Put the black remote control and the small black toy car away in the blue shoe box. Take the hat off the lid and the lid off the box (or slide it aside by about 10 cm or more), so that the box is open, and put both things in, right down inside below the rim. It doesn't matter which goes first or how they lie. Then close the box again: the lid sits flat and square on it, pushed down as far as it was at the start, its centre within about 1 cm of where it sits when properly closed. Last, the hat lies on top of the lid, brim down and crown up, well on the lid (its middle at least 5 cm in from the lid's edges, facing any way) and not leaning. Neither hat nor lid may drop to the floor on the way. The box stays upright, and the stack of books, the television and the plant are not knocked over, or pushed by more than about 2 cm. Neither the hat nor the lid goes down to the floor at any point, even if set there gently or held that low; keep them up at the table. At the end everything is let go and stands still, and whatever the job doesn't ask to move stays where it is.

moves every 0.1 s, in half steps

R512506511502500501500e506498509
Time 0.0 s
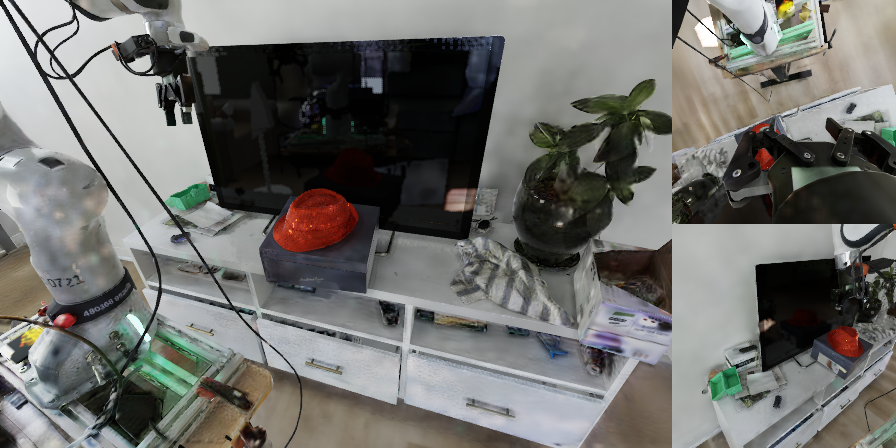C533 R401559451497595470424518563087e374469359

R548526539508500506500e522496532
R605556577518502509500e548496565
R674590604527502511500e578498603
R734624610531502511500e608508630
R685600580519502508500e589508608
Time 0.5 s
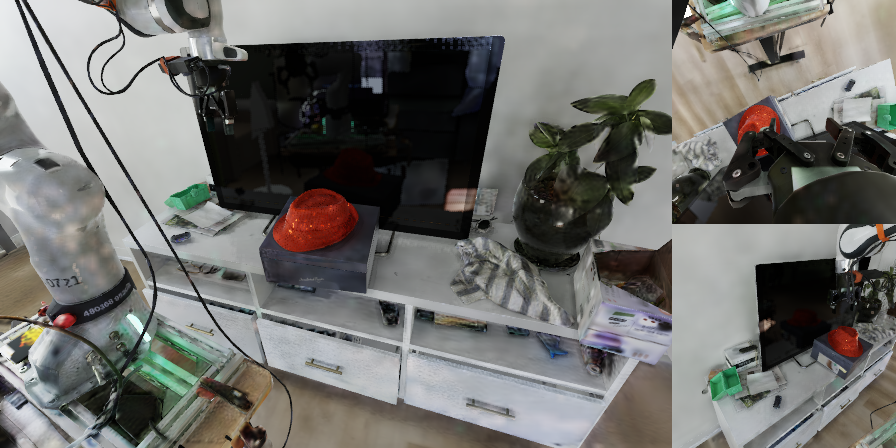C533 R424571464493599485426505567087e382469369

R705612567518502502500e602520614
R722618556521500494500e608532608
R744626538522500488500e613542601
R679594520514500490500e584534575
R655584505509498489500e576536563
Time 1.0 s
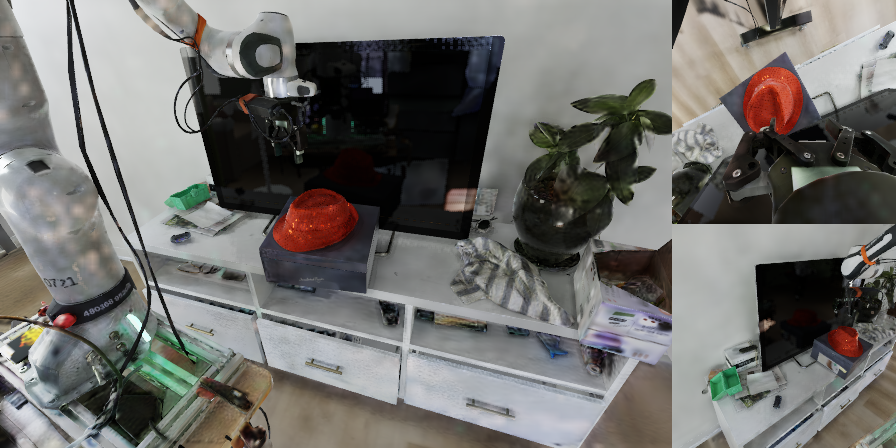C533 R463593469496600498428499570087e399474386

R609556505506498492500e553528543
R568528509504496493500e533518527
R538508508502496497500
R519498511
R513494509
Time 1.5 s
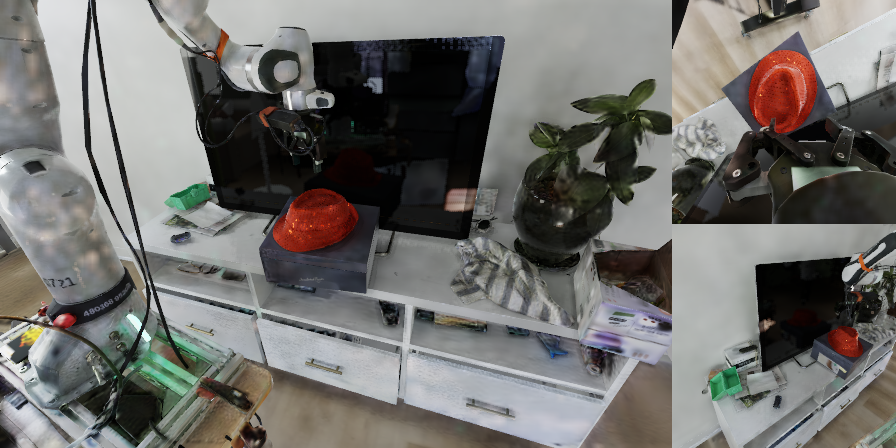C533 R473599470498600500428499570087e405477390

R511494505
R509496504
R508498503
R507500500
R506502499
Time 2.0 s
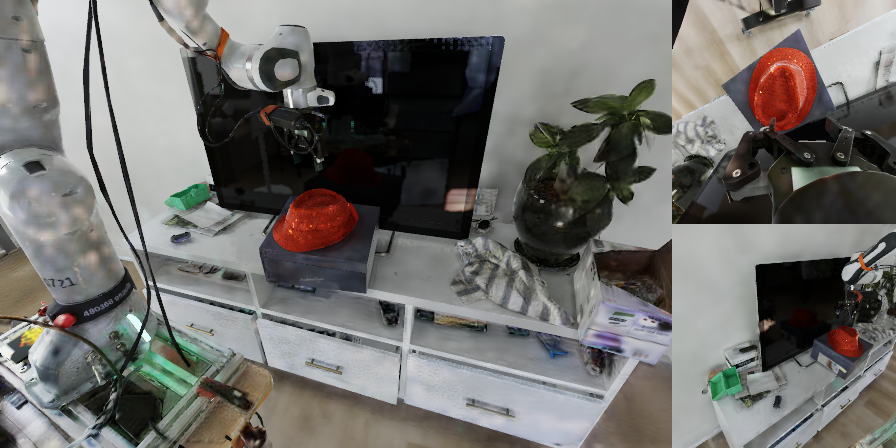C533 R474598470499600501427499568087e405477390

R504502498
hold
hold
hold
hold
hold
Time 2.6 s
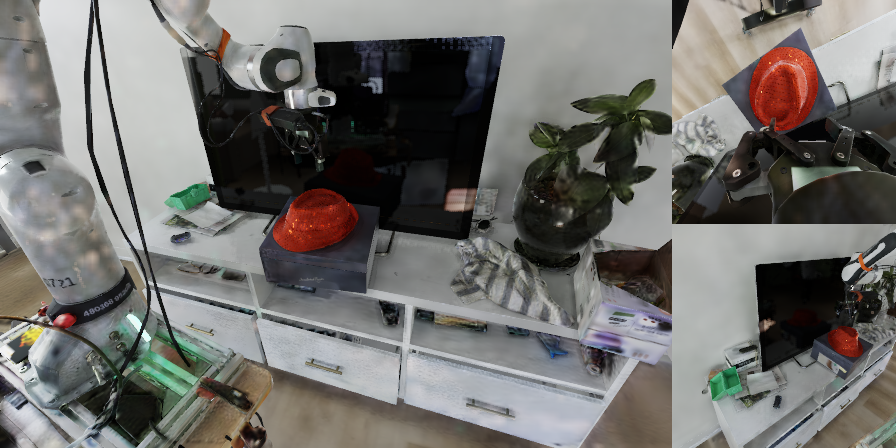C533 R474598470499600500427499568087e406477391

R497518501498502499460
R494536501498504499460
R493554503500506500460
R489566505501508498469
R489568505501510498478
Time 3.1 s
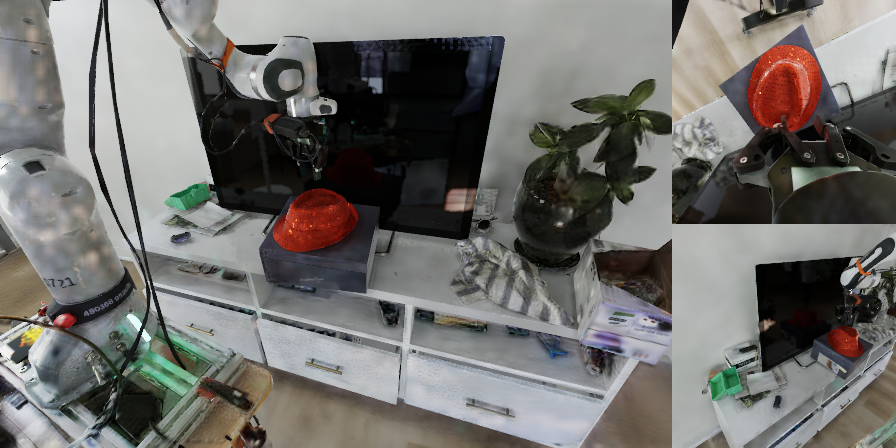C533 R475605470499600500427500569049e408479393

R485562504501510498488
R485546504501508498500
R486536503501508498500
R486528503501506498500
R487524501501506498500
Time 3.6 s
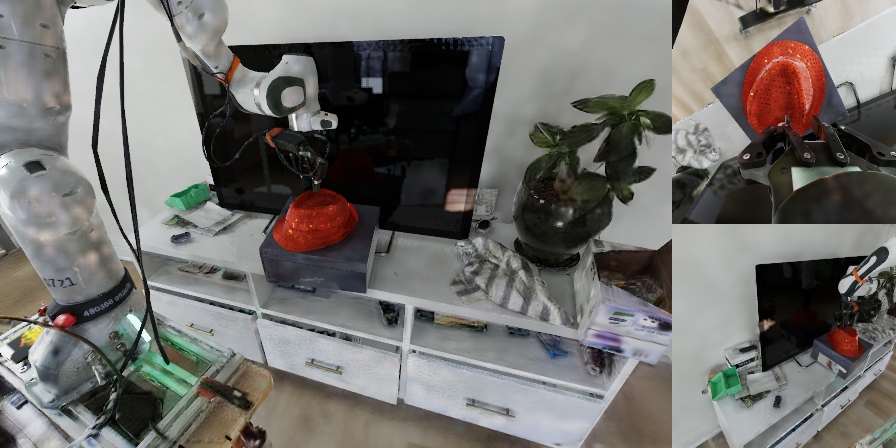C533 R474613471499600499429500570041e411482397

R487518501502506497500
R487516501502506497500
R487518501501506498500
R486520500
R487522501
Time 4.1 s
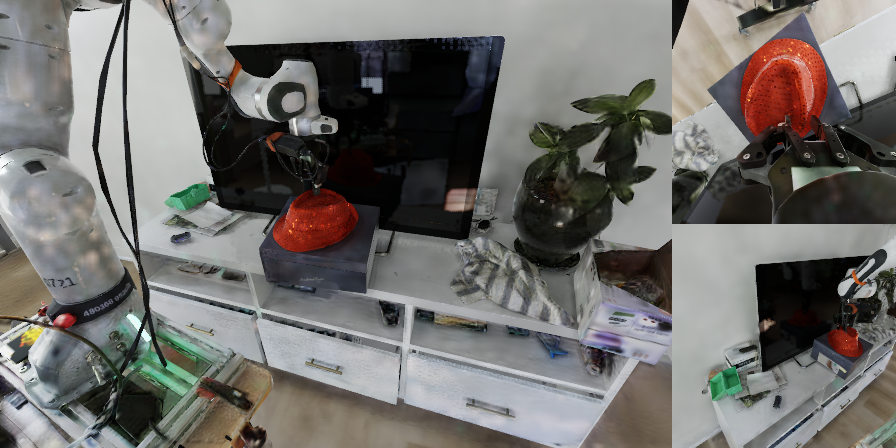C533 R474616471499600499429500570041e412483398

R487516501
R487512501
R489506502
R489502502
R489502502
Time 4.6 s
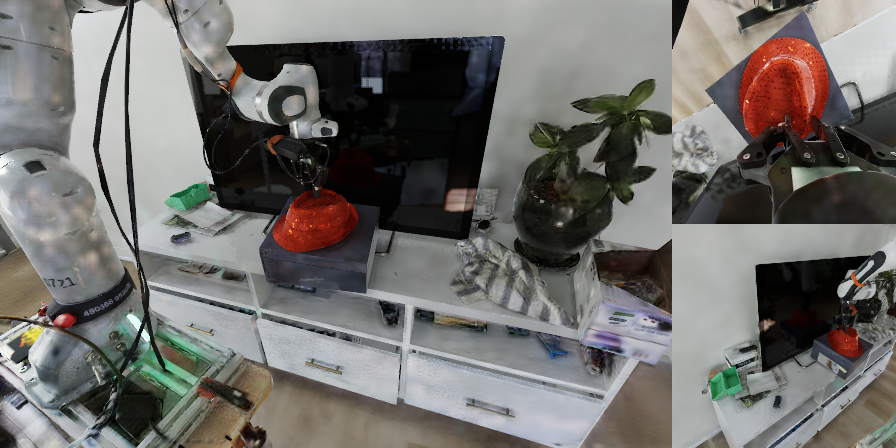C533 R474618471499600499429500571041e412483399

R489502502
R488502499
R489500498
R495498497
R498496496
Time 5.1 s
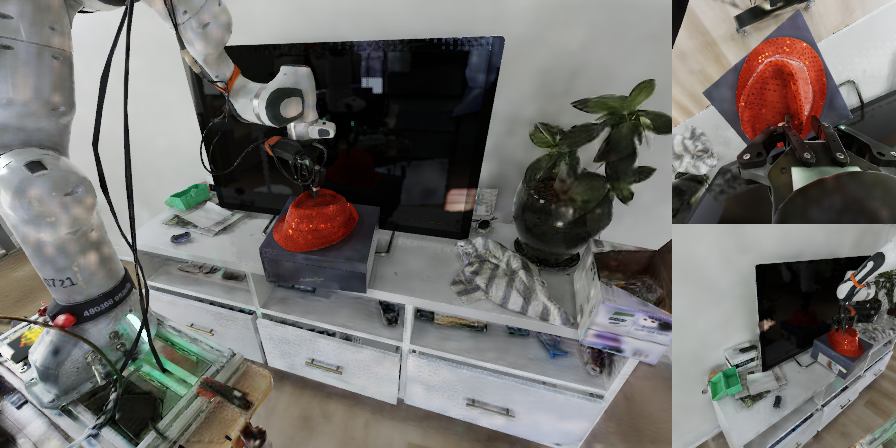C533 R473619471499600500431500572041e412483399

R499494494
R499494494
R501494496
R499496497
hold
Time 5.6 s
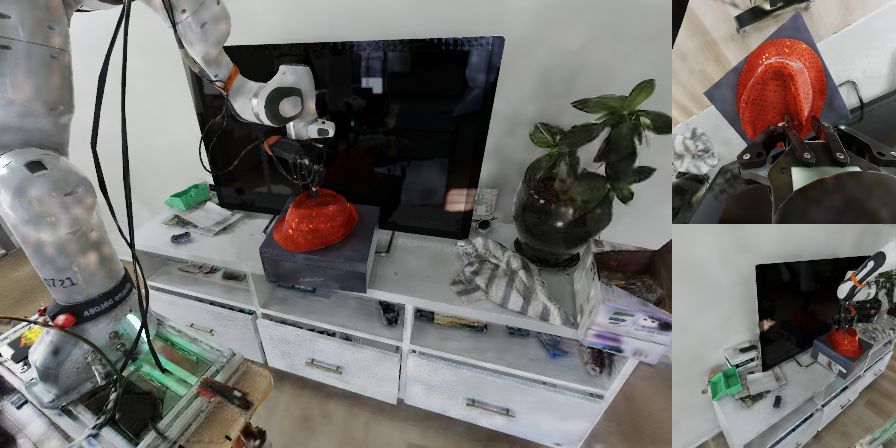C533 R472618471499600500431500572041e412483398

hold
hold
hold
R503500499500500500460
R503500499500500500460
